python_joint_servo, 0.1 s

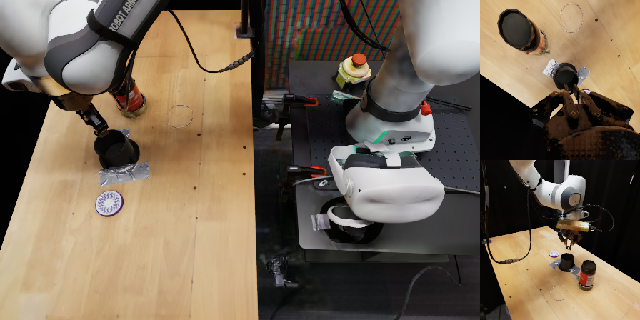R joints -8 35 21 -96 -15 128 -31, 666 111 131, -2 0 -100, -75 67 2, 19. Camera 319 475 729, 3 -45 -89, -100 -7 0
arm.servo_j([-0.147, 0.605, 0.361, -1.680, -0.254, 2.242, -0.542])
arm.gripper.move(0.019)

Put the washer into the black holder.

arm.servo_j([-0.136, 0.678, 0.344, -1.677, -0.291, 2.326, -0.554])
arm.gripper.move(0.000)
